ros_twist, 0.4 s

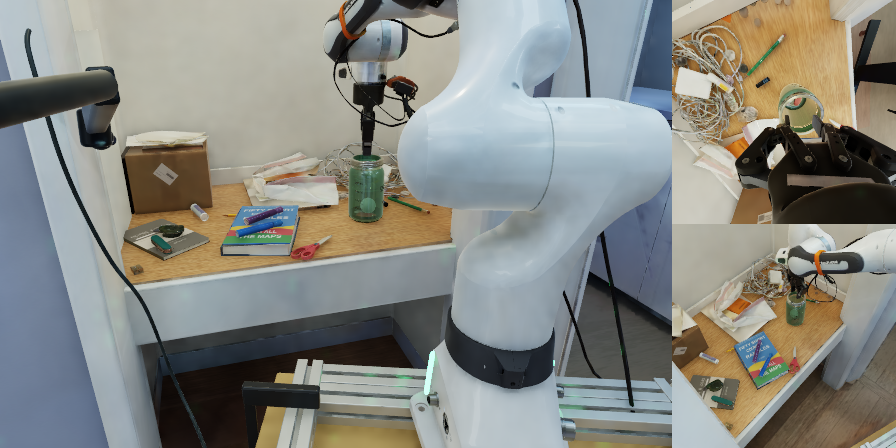R 721 184 190, 1 1 -100, -100 -7 -1, 44. Camera -465 144 482, 92 9 -39, 10 -99 0

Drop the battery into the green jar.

twist: {linear: {x: 0.099, y: -0.015, z: 0.050}, angular: {x: 0.41, y: -0.07, z: -0.47}}
gripper: {position: 0.048}
